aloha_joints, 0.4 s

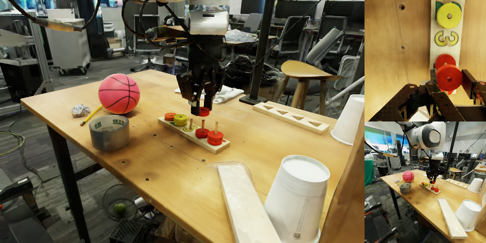R joints 3 12 -9 -124 3 137 86, 556 -63 86, 0 0 -100, 100 -7 0, 35. Camera 148 -384 305, 65 61 -44, 69 -72 2
[0.044, 0.210, -0.159, -2.173, 0.045, 2.386, 1.494, 0.42]

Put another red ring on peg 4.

[0.041, 0.230, -0.160, -2.177, 0.045, 2.412, 1.491, 0.00]
